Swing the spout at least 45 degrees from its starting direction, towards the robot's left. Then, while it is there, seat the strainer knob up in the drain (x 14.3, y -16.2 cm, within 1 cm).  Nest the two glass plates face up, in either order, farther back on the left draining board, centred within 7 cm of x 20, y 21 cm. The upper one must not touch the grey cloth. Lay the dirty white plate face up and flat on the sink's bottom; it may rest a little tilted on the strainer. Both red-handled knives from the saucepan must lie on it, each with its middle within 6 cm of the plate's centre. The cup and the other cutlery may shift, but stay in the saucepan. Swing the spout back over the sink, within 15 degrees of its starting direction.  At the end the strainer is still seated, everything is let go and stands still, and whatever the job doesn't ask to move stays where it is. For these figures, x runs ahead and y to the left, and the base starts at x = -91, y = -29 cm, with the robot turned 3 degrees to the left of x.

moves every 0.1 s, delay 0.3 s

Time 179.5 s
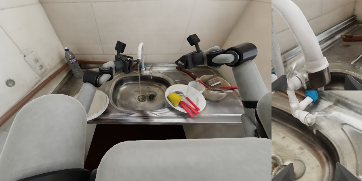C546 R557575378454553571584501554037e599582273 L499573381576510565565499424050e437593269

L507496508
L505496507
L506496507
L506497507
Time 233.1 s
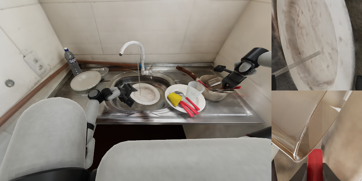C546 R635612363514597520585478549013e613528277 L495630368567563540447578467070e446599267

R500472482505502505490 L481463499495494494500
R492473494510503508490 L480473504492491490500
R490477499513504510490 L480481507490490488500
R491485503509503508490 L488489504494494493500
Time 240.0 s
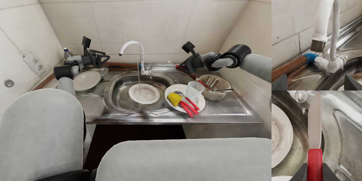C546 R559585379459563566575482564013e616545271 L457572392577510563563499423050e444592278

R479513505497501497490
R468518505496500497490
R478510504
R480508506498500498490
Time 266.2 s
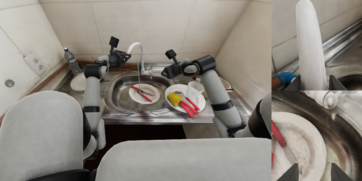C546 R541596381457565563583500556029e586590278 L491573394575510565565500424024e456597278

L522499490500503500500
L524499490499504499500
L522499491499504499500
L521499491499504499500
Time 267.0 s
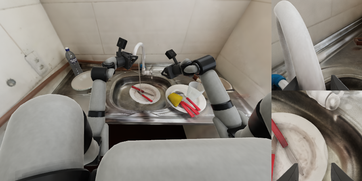C546 R541596381457565563583500556029e586590278 L499573390574511566566500425026e458599275

L518499492499504499522
L516498493500504499522
L507498496500503499515
L504498497
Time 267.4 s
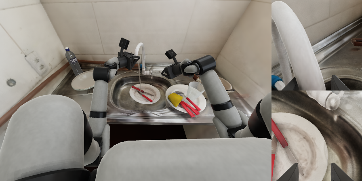C546 R541596381457565563583500556029e586590278 L504573388575511565565500424033e459600275

L504499497
L506498496
L504499497
L502499498
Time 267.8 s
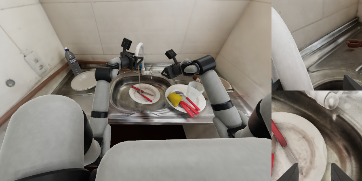C546 R541596381457565563583500556029e586590278 L505573388576511564564500424048e460600275

L502499499
L501499499
L501498499
hold
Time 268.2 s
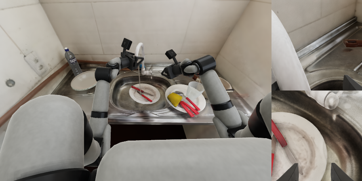C546 R541596381457565563583500556029e586590278 L505573387577511563564499423048e460600275

L501498500
L501498500
L501498500
L501498500
L501498500
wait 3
L488495491
L479493483
L475494482
L485502489
L488503491
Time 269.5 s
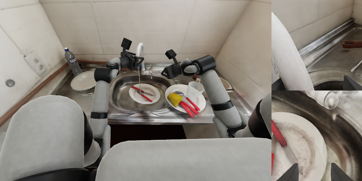C546 R541596381457565563583500556029e586590278 L504571385578509562563500422048e459600274

L487500491
L485499491
L488502492
L490502494
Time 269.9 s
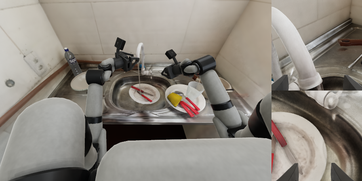C546 R541596381457565563583500556029e586590278 L498569380578509562563500422048e457602270

L491502495e489498495
L492501495e488497495
L490501496
L489501497
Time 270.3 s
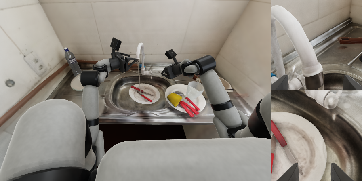C546 R541596381457565563583500556029e586590278 L495568377578509562562500422048e455602268

L492502498
L495502499
L497503499
L497502500
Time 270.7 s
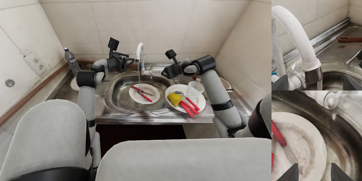C546 R541596381457565563583500556029e586590278 L493568375578509562562500422048e453602267

L497502500
L497502500
L497501500
hold
hold
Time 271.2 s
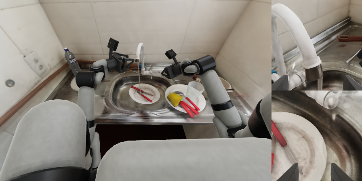C546 R541596381457565563583500556029e586590278 L492568375578510562563500422048e452602266

hold
hold
hold
hold
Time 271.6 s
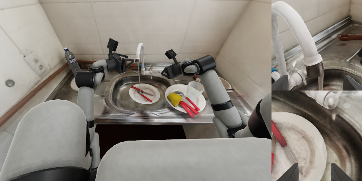C546 R541596381457565563583500556029e586590278 L492569375577510562563499422048e452602266

hold
hold
hold
hold
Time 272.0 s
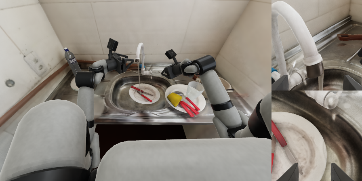C546 R541596381457565563583500556029e586590278 L492569375577510562563499422048e452602266

hold
hold
hold
hold
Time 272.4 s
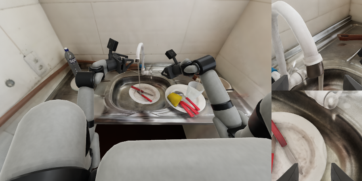C546 R541596381457565563583500556029e586590278 L492569375577510562563499422048e452602266

done
